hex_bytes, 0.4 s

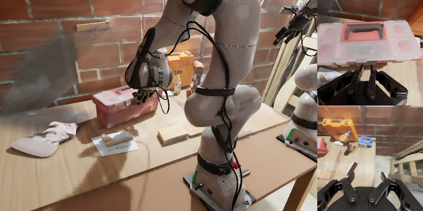R 654 242 1148, -23 87 43, 89 1 46, 90. L -91 512 989, -28 88 39, 81 0 58, 28. Camera 633, 0 48 88, 100 0 0

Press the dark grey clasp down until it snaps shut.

80080080080080080000078980860D800811803760
